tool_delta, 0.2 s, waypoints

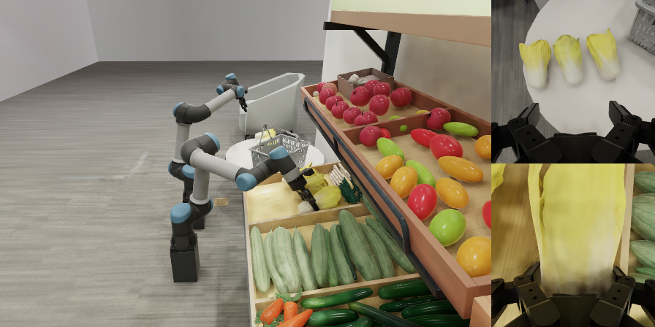R 295 786 1162, 55 77 -33, 9 -45 -89, 74. L 4 743 2508, 42 90 9, -3 12 -99, 85. Camera 1091, 0 44 90, 100 0 0

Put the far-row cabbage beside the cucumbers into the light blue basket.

R510520460500500500460 L500500500500500500501
